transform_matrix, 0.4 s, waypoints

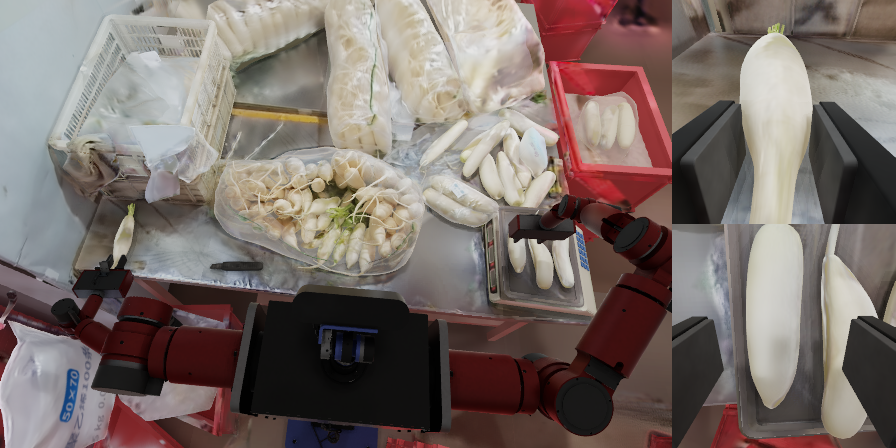R 465 -542 215, 17 -11 -98, -2 -99 11, 59. L 342 779 41, 92 9 -37, 9 -100 0, 31. Camera -104 13 1317, 45 3 -89, 9 -100 1
right matrix: 0.986 -0.020 0.165 0.465 -0.002 -0.994 -0.111 -0.542 0.166 0.109 -0.980 0.215; gripper: 0.059
left matrix: 0.369 0.093 0.925 0.342 0.036 -0.996 0.086 0.779 0.929 0.001 -0.371 0.041; gripper: 0.031

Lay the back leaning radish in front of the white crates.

right matrix: 0.986 -0.020 0.167 0.465 -0.002 -0.994 -0.110 -0.542 0.168 0.108 -0.980 0.215; gripper: 0.057
left matrix: 0.369 0.094 0.925 0.342 0.036 -0.996 0.087 0.779 0.929 0.001 -0.371 0.037; gripper: 0.000
